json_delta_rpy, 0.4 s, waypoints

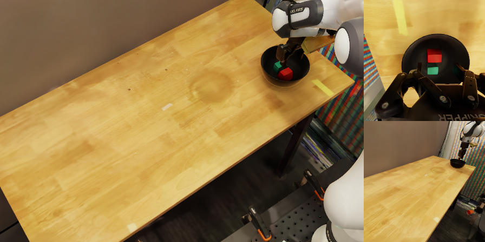R 561 -279 99, 0 0 -100, 1 100 0, 65. Camera -84 556 1181, 48 -29 -83, -52 -86 0

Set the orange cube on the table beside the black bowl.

{"arm": {"position": {"x": 1.4, "y": 2.7, "z": -72.9}, "rotation": {"roll": 0.2, "pitch": 0.3, "yaw": 1.0}, "grip": 0.77}}
